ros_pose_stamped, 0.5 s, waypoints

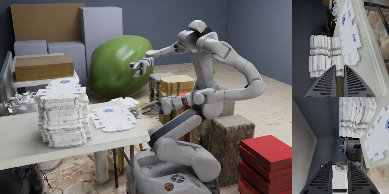R 352 -218 265, 58 81 0, 0 0 -100, 49. L 406 112 112, 90 -34 -28, -26 11 -96, 24. Camera 965 1687 814, -32 -88 -34, -94 34 0
right_pose: {position: {x: 0.3523, y: -0.2176, z: 0.2654}, orientation: {x: -0.673, y: 0.218, z: -0.215, w: 0.673}}
right_gripper: {position: 0.0488}
left_pose: {position: {x: 0.4062, y: 0.1120, z: 0.1115}, orientation: {x: -0.451, y: 0.661, z: -0.493, w: 0.341}}
left_gripper: {position: 0.0237}

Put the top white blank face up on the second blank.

right_pose: {position: {x: 0.3523, y: -0.2177, z: 0.2654}, orientation: {x: -0.674, y: 0.218, z: -0.215, w: 0.672}}
right_gripper: {position: 0.0504}
left_pose: {position: {x: 0.3741, y: 0.1321, z: 0.1251}, orientation: {x: -0.418, y: 0.683, z: -0.509, w: 0.315}}
left_gripper: {position: 0.0247}
